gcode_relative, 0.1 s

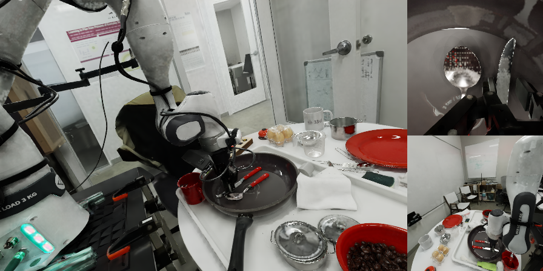R 458 65 28, 4 0 -100, -14 99 0, 31. Camera 241 -483 450, 30 89 -34, 87 -40 -28

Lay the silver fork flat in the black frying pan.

G91 G1 X-0.5 Y0.0 Z9.5 A-0.6 B0.7 C1.2 S46.2
